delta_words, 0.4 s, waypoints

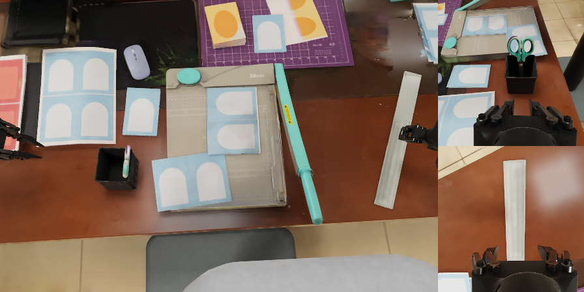R 486 959 322, 9 96 25, -94 0 33, 71. L -413 889 277, 64 77 -3, -5 0 -100, 27. Camera 1088, 0 95 31, 100 0 0

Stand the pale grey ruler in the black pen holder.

R right 22 down 99 away 58 tipaway 0 close 9 L right 0 tipaway 0 close 1
